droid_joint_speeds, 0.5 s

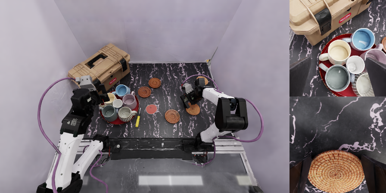R joints -1 94 52 -31 -12 -32, 303 -297 17, 30 20 -93, 54 -84 -1, 85. L joints -12 38 57 -41 -20 -11, 235 304 287, 92 15 -36, 18 -98 5, 92. Camera -126 23 852, 51 2 -86, 0 -100 -3

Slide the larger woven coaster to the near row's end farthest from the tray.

[0.00, 0.01, 0.01, 0.00, 0.00, 0.00, 0.08, 0.00, 0.00, 0.00, 0.00, 0.00, 0.00, 0.00]
